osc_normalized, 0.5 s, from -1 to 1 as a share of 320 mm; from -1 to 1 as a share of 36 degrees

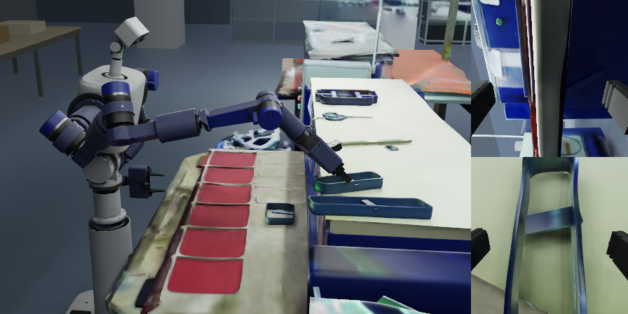R 779 -536 474, 65 27 -71, 38 -93 0, 77. L 84 405 22, 100 -2 -1, -1 -1 -100, 68. Base. Head -3 48. Camera 647 -1866 993, -9 93 -34, 100 10 0

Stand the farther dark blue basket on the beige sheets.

[0.042, 0.020, -0.076, -0.002, 0.003, 0.001, 0.08, 0.000, 0.000, 0.000, 0.000, 0.000, 0.000, -0.68, 0.000, 0.000, 0.000, 0.000, 0.000]
